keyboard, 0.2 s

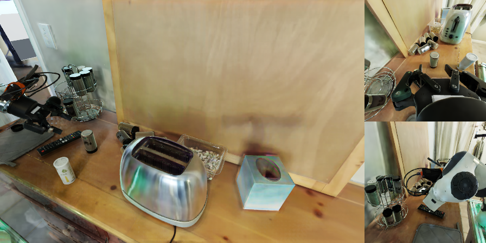R -423 421 546, 82 57 6, 3 7 -100, 74. Camera 536, 3 57 82, 100 -5 0

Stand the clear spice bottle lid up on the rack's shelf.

> d1 f2 s3 q1 l1
